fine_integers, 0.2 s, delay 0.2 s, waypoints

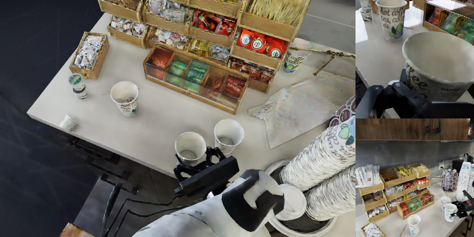R 471 27 92, 54 77 -35, 82 -57 2, 77. Camera 196 -82 848, 41 22 -88, 46 -89 0
47052,2715,9177,-19614,-10435,-13814,7734

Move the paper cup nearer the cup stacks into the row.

45737,3108,10328,-19566,-10313,-13673,7801
